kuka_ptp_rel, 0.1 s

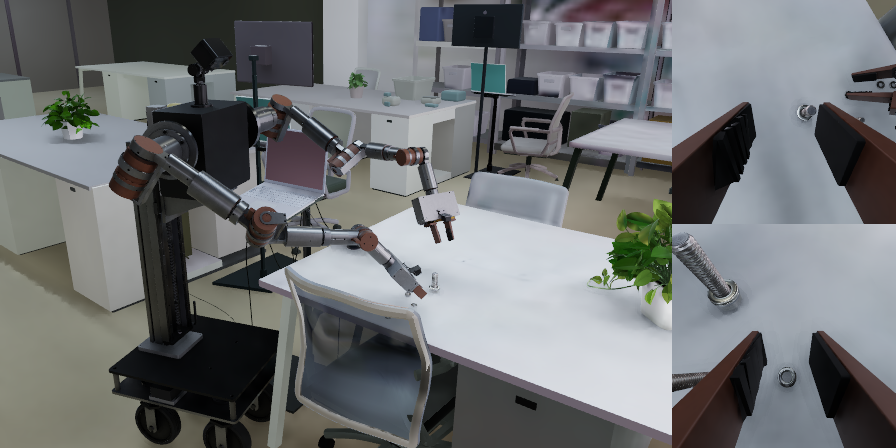R joints -33 88 43 -37 36 40 6, 708 -34 49, 59 36 -72, 53 -85 0, 32. L joints -152 -94 125 -40 -33 66 4, 749 125 173, 37 -33 -87, -67 -75 0, 44. Camera 1027 -1680 875, -32 88 -34, 94 34 0

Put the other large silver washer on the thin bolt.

R: PTP_REL {A1 -0.09, A2 -0.08, A3 0.04, A4 0.03, A5 0.03, A6 -0.03, A7 0.05}
R: GRIP(31.3)
L: GRIP(43.3)
